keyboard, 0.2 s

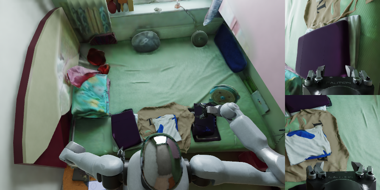R 393 1075 454, -37 85 37, 14 -34 93, 73. L -198 1361 214, 4 67 74, 19 72 -66, 54. Camera 1462, -2 87 49, 100 2 0

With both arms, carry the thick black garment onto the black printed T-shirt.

L> a1 f8 w2
